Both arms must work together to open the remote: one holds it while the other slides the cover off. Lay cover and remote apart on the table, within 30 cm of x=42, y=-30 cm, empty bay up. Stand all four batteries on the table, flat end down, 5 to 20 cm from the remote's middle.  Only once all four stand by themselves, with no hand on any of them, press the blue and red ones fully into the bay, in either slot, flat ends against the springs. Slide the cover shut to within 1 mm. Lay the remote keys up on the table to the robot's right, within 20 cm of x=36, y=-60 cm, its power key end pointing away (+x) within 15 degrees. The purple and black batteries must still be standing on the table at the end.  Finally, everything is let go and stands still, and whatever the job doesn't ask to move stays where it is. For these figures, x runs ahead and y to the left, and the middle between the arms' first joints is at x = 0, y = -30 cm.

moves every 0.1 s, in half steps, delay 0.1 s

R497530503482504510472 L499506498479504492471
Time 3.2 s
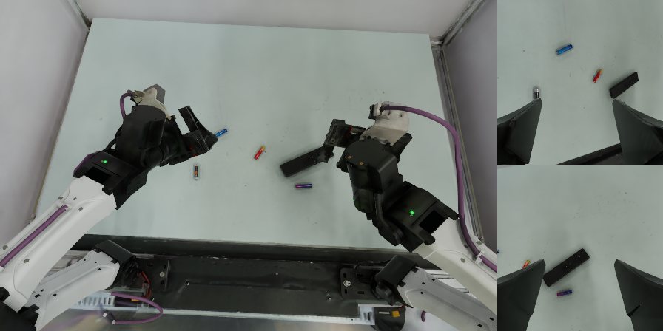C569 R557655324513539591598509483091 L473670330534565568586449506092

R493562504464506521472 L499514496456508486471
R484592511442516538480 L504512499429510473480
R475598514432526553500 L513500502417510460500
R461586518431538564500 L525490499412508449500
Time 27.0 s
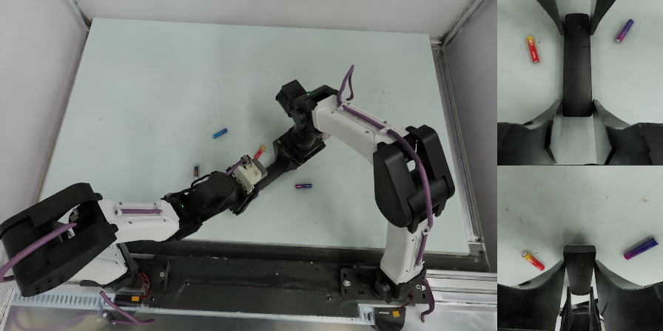C569 R527701327497600498560501420037 L506700312567553553561501421038

R529502521503500495490 L495506497
R529502521505500494490 L496506495
R528502519505502494490 L496506495
R515502508 L497504497
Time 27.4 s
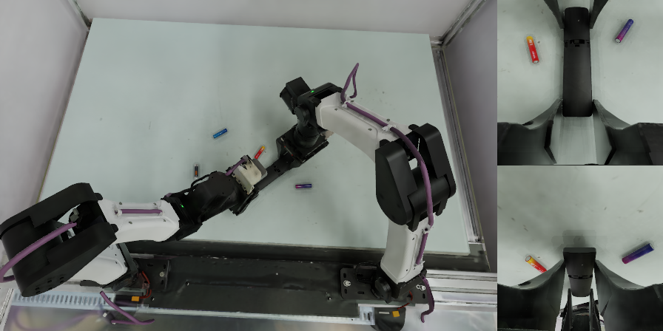C569 R532702331498600500559501419037 L506700312567553552561501421038

R494500495 L496504499
R487500491 L496502501
R487498491
R491498492
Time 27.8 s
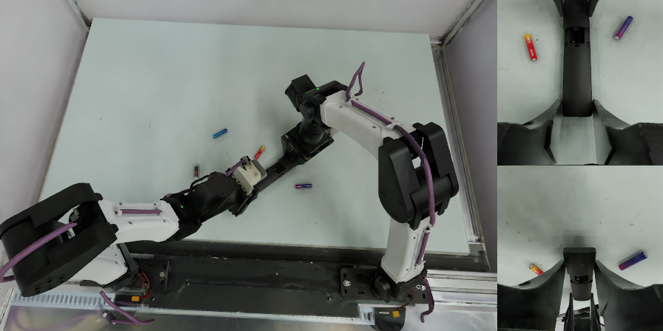C569 R533702331499600501559501419037 L506700311567553552561501421038

R492500494
R494498495
hold
hold
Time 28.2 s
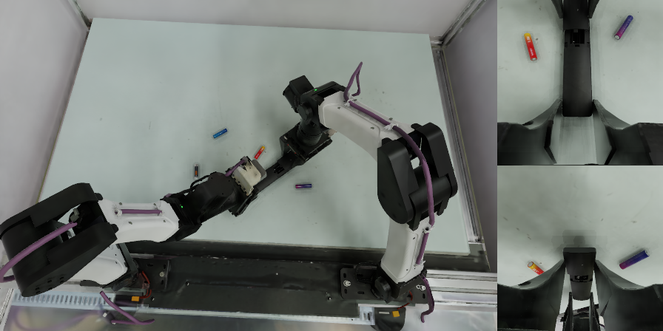C569 R532702331499600501560501420037 L506700311567553552561501421038

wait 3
R506488500498500501490
R515476502498500499490
R534466517498502499490
R549456531500502500490
R572468545 L502500501
R589486549 L505500503503500497490
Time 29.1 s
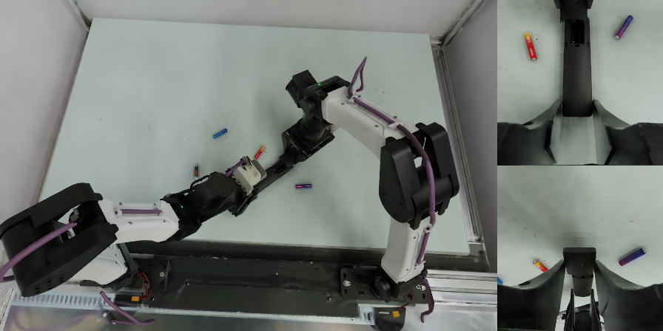C569 R535698335499600502558502419037 L506700311567553552561501421038

R584508538499498498490 L503506503
R570524531497494497490 L501512502502500499490
R548532521495492497490 L501512502
R538536516495492497490 L500510500
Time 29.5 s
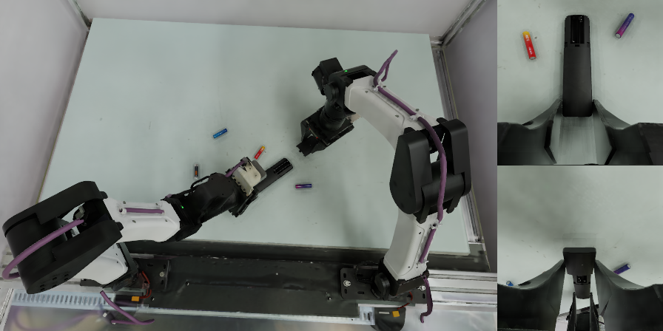C569 R546699340499600501557501418037 L506702311567553552561501421038

R527530515499494498490 L498510501
R519526515 L496508499
R514526511 L496508499
R514530504 L496508499
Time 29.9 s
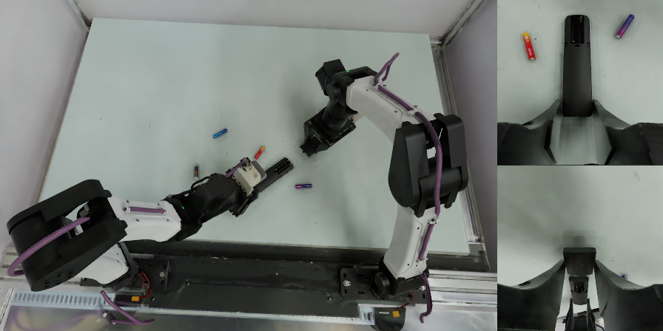C569 R548702342499600502559502419037 L506702312567552552561501421038

R515530500 L496508499
R517528493495498497490 L496508499
R516524491493498496490 L496506499
R518522490493498496490 L496506499
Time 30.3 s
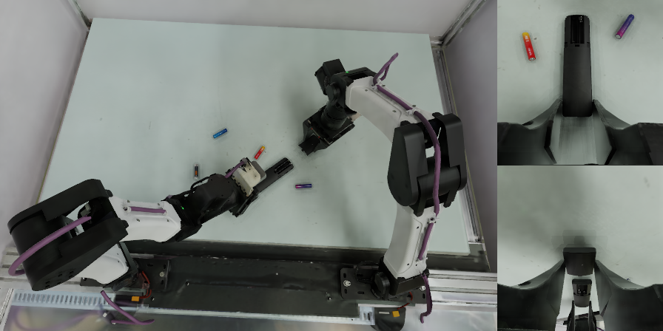C569 R547703342499600503559503420037 L506702312568552552561501421038

R518522490493500496490 L496506499
R517520493495500497490 L496506499
R515516494 L496504499
R513512494 L496506499
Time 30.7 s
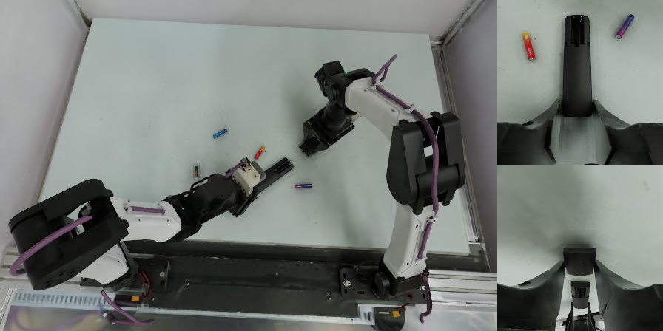C569 R548704342499600501559502420037 L506702312568552552561501421038

R508506498 L496506499
R504502499 L496504499
L496504499
L496504499
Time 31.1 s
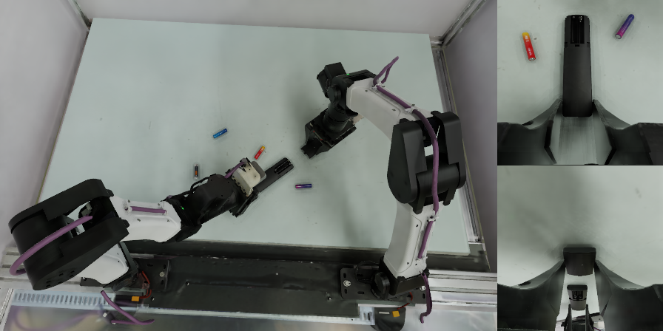C569 R549705341500600501560501420037 L506702312568552552561501421038

L496504499
R500500500499500498518 L496504499497498503524
R500500500500500500518 L496504499497498503524
R500500500500500500517 L498504499497498503523
hold
L504498499
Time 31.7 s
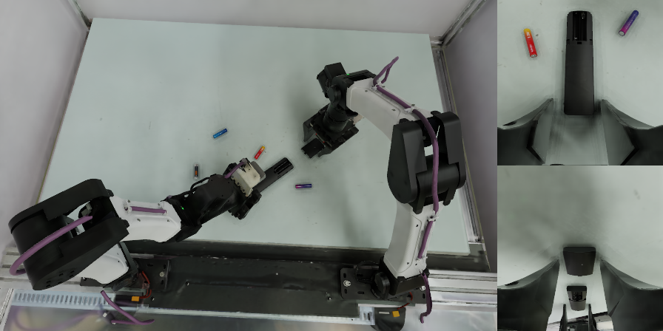C569 R550705341500600501560501420054 L505703312566553553562502421061

hold
hold
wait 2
R499486498 L494490493499502502500
R499470498 L486484487497502505500
